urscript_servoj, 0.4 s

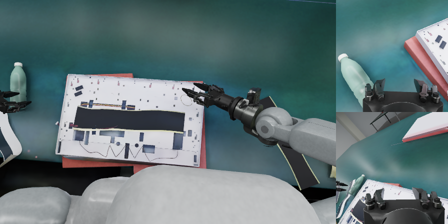R joints 52 23 -125 124 110 12 -10, 405 -53 235, 44 79 -43, 55 -61 -56, 66. L joints -3 9 69 -79 -60 8 44, 336 587 125, 44 -32 -84, -47 -88 8, 67. Camera 115 -2 1073, 22 2 -97, 9 -100 0
servoj([0.9041, 0.4000, -2.1897, 2.1561, 1.9233, 0.2078, -0.1714]) # right
rq_move(67) # right
servoj([-0.0451, 0.1594, 1.2024, -1.3770, -1.0420, 0.1418, 0.7648]) # left
rq_move(64) # left

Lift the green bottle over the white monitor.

servoj([0.8317, 0.4209, -2.1446, 2.0422, 1.8462, 0.3468, -0.3416]) # right
rq_move(29) # right
servoj([-0.0519, 0.1782, 1.2196, -1.3858, -1.1956, 0.3201, 0.5584]) # left
rq_move(27) # left
